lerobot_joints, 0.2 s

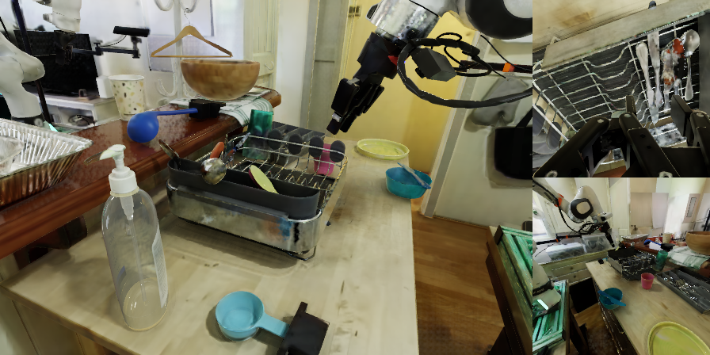R joints -1 -23 7 -151 0 151 24, 488 50 238, 38 0 -93, 28 95 12, 35. Camera 388 611 396, 36 -82 -44, -91 -42 4
{"j1.pos": -0.6, "j2.pos": -23.1, "j3.pos": 7.2, "j4.pos": -151.2, "j5.pos": -0.4, "j6.pos": 151.5, "j7.pos": 24.2, "grip.pos": 41}

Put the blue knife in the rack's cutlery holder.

{"j1.pos": -0.5, "j2.pos": -23.8, "j3.pos": 2.1, "j4.pos": -149.9, "j5.pos": 3.1, "j6.pos": 146.0, "j7.pos": 21.6, "grip.pos": 41}
